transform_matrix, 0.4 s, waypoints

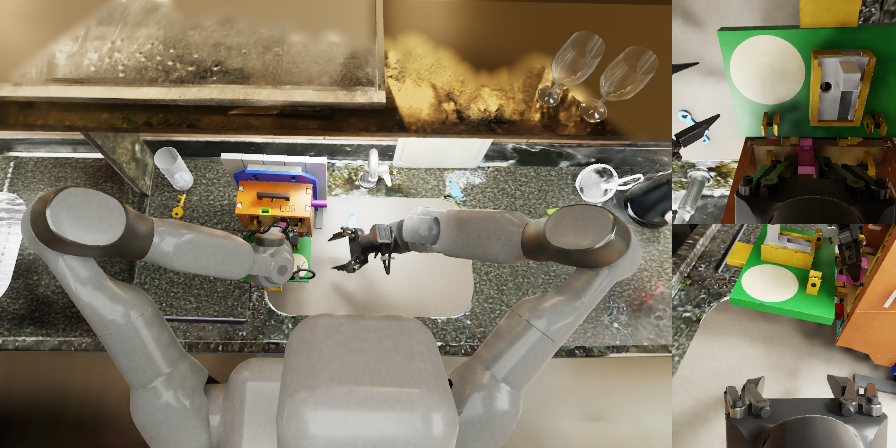R 376 -7 54, 1 66 -75, 98 14 13, 73. L 426 119 118, 52 0 -86, 2 100 1, 20. Camera 50 -5 1217, 33 -1 -94, 1 -100 1
right matrix: -0.194 0.981 0.005 0.376 0.737 0.142 0.660 -0.007 0.647 0.132 -0.751 0.054; gripper: 0.073
left matrix: -0.855 0.025 0.517 0.426 0.026 1.000 -0.004 0.119 -0.517 0.010 -0.856 0.118; gripper: 0.020

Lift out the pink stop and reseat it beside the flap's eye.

right matrix: -0.194 0.981 0.004 0.376 0.738 0.143 0.660 -0.007 0.646 0.131 -0.752 0.054
left matrix: -0.853 0.024 0.521 0.426 0.026 1.000 -0.004 0.118 -0.521 0.010 -0.854 0.118; gripper: 0.035
